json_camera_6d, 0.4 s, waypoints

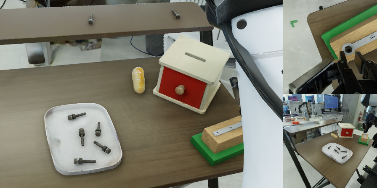R 250 42 970, -15 76 63, -99 -9 -12, 24. Camera 690, 15 -76 -63
{"arm": {"position": [0.250, 0.042, 0.970], "rotation": [0.036, 0.638, -0.769, -0.989, -0.090, -0.120], "gripper": 0.024}}

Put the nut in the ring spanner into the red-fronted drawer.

{"arm": {"position": [0.248, 0.053, 0.978], "rotation": [0.033, 0.637, -0.770, -0.989, -0.091, -0.118], "gripper": 0.023}}
